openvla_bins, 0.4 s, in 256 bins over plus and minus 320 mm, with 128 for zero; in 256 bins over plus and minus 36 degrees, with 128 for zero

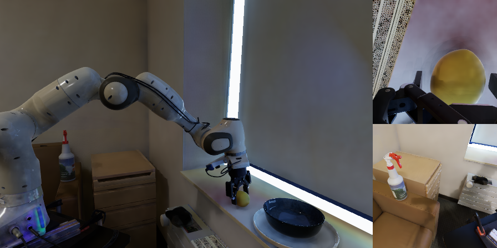R 226 316 949, 16 97 19, 71 -25 66, 87. Camera 516, 0 -99 -14

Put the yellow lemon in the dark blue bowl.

128 128 128 129 128 128 73
